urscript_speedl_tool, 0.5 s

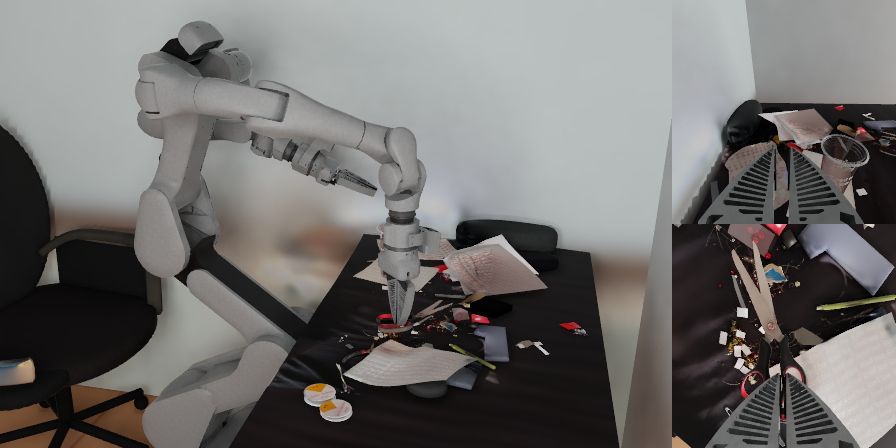R 144 789 1539, 1 100 0, 51 0 -86, 4. L 100 652 2065, 90 40 -20, -21 0 -98, 17. Camera 860, 0 34 94, 100 0 0

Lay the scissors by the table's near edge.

speedl(in_tool([-0.041, -0.011, 0.000, 0.01, -0.01, -0.15]), a=5) # right
rq_move(255) # right
speedl(in_tool([0.000, 0.000, 0.000, 0.00, 0.00, 0.00]), a=5) # left
rq_move(216) # left
